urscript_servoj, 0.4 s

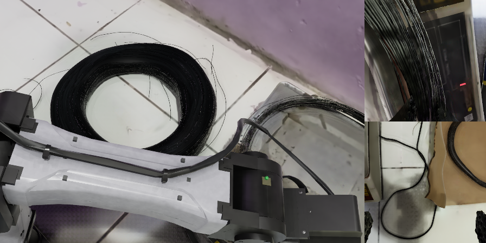R joints -14 76 100 -84 -6 -11, 275 -356 324, 50 0 -87, -1 -100 0, 94. L joints -53 109 93 -58 -15 50, 294 2 133, 36 -5 -93, -92 18 -36, 19. Camera 96 6 700, 37 34 -87, 67 -74 0
servoj([-0.2383, 1.3315, 1.7445, -1.4675, -0.1087, -0.2000]) # right
rq_move(0) # right
servoj([-0.9200, 1.9056, 1.6172, -1.0046, -0.2564, 0.8723]) # left
rq_move(204) # left

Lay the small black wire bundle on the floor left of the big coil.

servoj([-0.9224, 1.9043, 1.7760, -1.1626, -0.2515, 0.8772]) # left
rq_move(255) # left
